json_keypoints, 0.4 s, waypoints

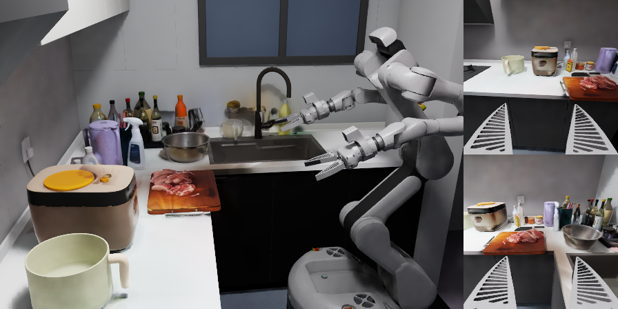R 362 -267 244, 94 0 -35, -1 -100 -2, 119. L 360 284 236, 93 3 -36, 3 -100 0, 119. Base. Camera 823 1771 855, -11 -93 -34, -99 11 0
{"right": {"points": [249.8, -266.7, 285.6, 362.9, -197.2, 245.5, 361.9, -336.2, 242.7]}, "left": {"points": [248.4, 280.1, 279.0, 362.9, 214.3, 236.4, 358.0, 353.3, 235.9]}, "base": [0.0, 0.0, 0.000]}

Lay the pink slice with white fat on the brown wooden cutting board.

{"right": {"points": [249.6, -266.7, 285.7, 362.7, -197.2, 245.7, 361.7, -336.2, 242.9]}, "base": [20.1, 0.0, 0.000]}
